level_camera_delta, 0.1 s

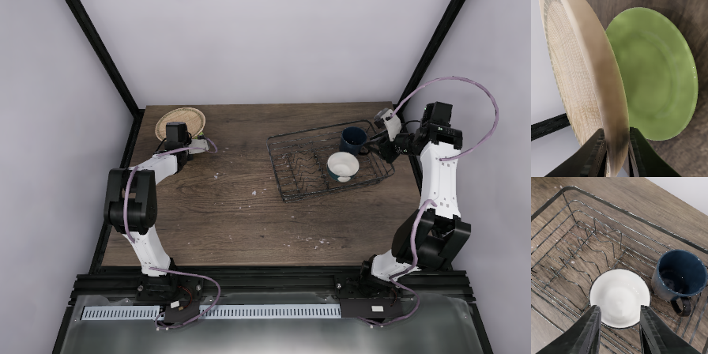R 303 695 531, -53 64 55, 71 0 70, 25. L -322 864 666, -20 63 75, 16 78 -61, 13. Camera 958, -1 86 51, 100 1 0

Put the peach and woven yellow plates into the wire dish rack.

R501504501499500500501 L499502501501499500487
